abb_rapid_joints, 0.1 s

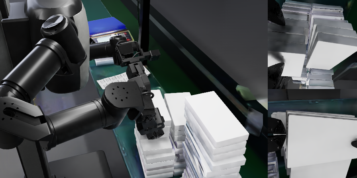R joints 67 -48 -51 -144 2 15 59, 261 -334 201, 34 36 -87, 94 -14 31, 0. L joints -14 20 -38 -117 126 36 57, 291 -155 218, 10 -83 -55, 2 -55 84, 86. Camera -41 -1039 926, 25 79 -57, 95 -30 0
T_ROB_R: MoveAbsJ [67.1,-48.2,-50.9,-144.5,2.0,14.9,59.3], vmax, fine, tool0;
T_ROB_R: g_MoveTo 0.0;
T_ROB_L: MoveAbsJ [-13.6,20.0,-38.3,-116.9,125.8,36.1,56.9], vmax, fine, tool0;
T_ROB_L: g_MoveTo 85.9;

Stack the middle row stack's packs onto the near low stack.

T_ROB_R: MoveAbsJ [67.2,-47.4,-51.2,-143.9,1.4,12.8,59.6], vmax, fine, tool0;
T_ROB_L: MoveAbsJ [-14.9,19.6,-40.0,-116.4,125.8,35.8,55.8], vmax, fine, tool0;
T_ROB_L: g_MoveTo 82.4;
